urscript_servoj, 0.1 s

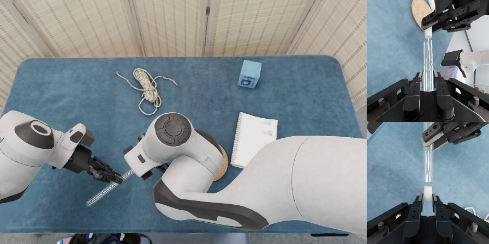R joints -25 27 60 -135 -34 158 -117, 419 123 126, 8 27 -96, 72 66 24, 18. L joints 7 8 11 -143 -43 109 42, 348 220 125, -25 -73 -63, -50 -46 73, 19. Camera 226 0 867, 40 4 -92, 7 -100 -1
servoj([-0.4305, 0.4784, 1.0518, -2.3518, -0.5971, 2.7558, -2.0500]) # right
rq_move(202) # right
servoj([0.1299, 0.1483, 0.1866, -2.5040, -0.7431, 1.9005, 0.7309]) # left
rq_move(199) # left

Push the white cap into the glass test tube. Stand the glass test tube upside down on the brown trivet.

servoj([-0.4217, 0.4873, 1.0512, -2.3460, -0.6054, 2.7501, -2.0617]) # right
rq_move(255) # right
rq_move(254) # left
